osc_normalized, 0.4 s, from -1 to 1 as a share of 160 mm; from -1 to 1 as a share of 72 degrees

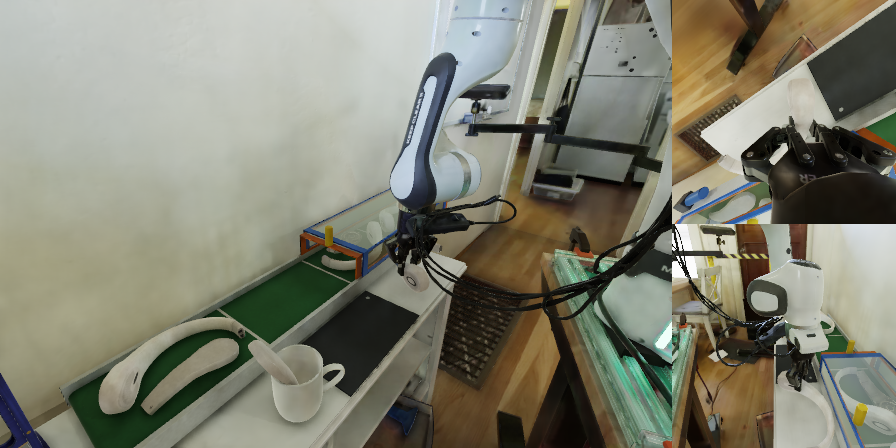R 406 -154 65, 3 -2 -100, 77 64 1, 30. Camera 318 571 514, 33 -85 -42, -93 -36 0

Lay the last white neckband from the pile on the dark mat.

[0.003, -0.001, 0.012, 0.000, 0.002, 0.001, 1.00]
